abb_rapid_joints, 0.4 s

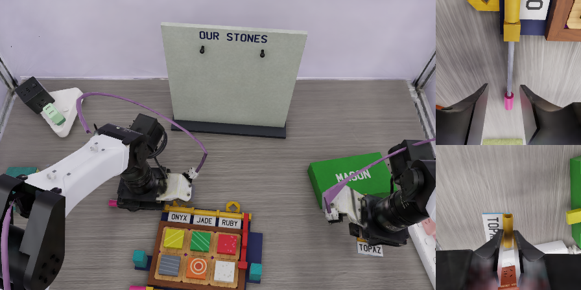R joints -3 85 65 -68 -18 -85, 252 -299 118, 4 30 -95, 99 -12 0, 12. L joints -21 121 88 -55 6 74, 373 179 31, 0 -11 -99, -99 10 -1, 37. Camera -11 2 861, 54 -1 -84, -1 -100 1
T_ROB_R: MoveAbsJ [-3.2,84.9,64.5,-68.0,-17.5,-85.5], vmax, fine, tool0;
T_ROB_R: g_MoveTo 11.6;
T_ROB_L: MoveAbsJ [-21.3,120.6,87.7,-54.6,5.6,74.5], vmax, fine, tool0;
T_ROB_L: g_MoveTo 37.0;

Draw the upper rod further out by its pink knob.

T_ROB_R: g_MoveTo 0.0;
T_ROB_L: MoveAbsJ [-19.9,120.8,85.8,-54.1,4.6,76.8], vmax, fine, tool0;
T_ROB_L: g_MoveTo 37.5;
